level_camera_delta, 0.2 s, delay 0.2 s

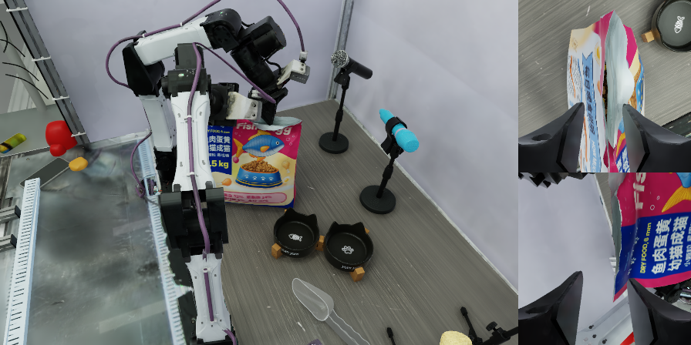R -106 503 713, 36 66 66, -8 73 -68, 45. L 35 537 731, 56 82 -9, -16 0 -99, 34. Camera 843, 0 72 70, 100 0 0

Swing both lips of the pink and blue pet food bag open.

R503513510498500500499 L510507512499497495499
